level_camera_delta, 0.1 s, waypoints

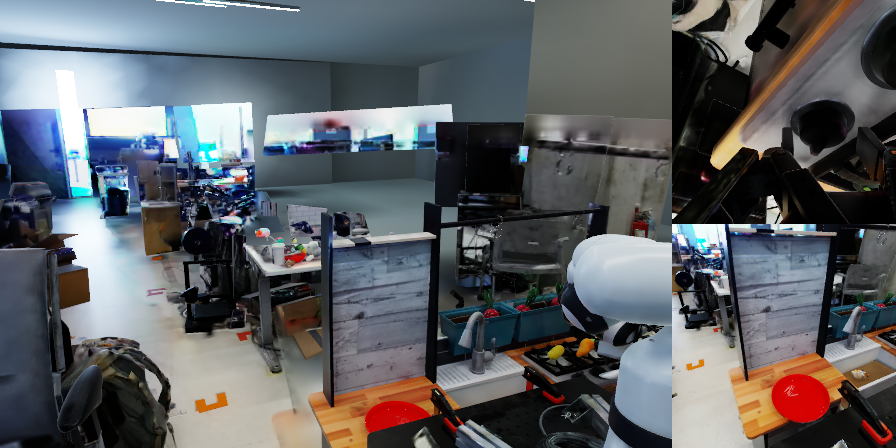R 907 730 1207, 26 89 38, -82 0 57, 51. Camera 763, 0 22 98, 100 0 0

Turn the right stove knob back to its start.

R500500500500501500499
